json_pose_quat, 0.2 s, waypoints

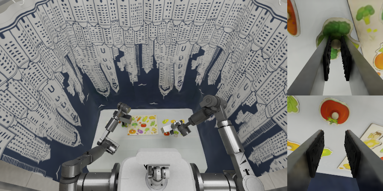R 490 -156 79, 32 12 -94, -35 94 0, 26. L 570 253 31, 0 0 -100, -35 -94 0, 12. Camera -114 46 1277, 65 1 -76, 1 -100 -1
{"right": {"position": [0.490, -0.156, 0.079], "rotation": [0.169, -0.174, 0.970, 0.030], "gripper": 0.026}, "left": {"position": [0.570, 0.253, 0.031], "rotation": [0.001, -0.984, 0.177, 0.001], "gripper": 0.012}}

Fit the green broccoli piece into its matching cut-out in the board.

{"right": {"position": [0.490, -0.160, 0.077], "rotation": [0.168, -0.174, 0.970, 0.030]}, "left": {"position": [0.569, 0.252, 0.041], "rotation": [0.000, -0.984, 0.176, 0.000], "gripper": 0.008}}
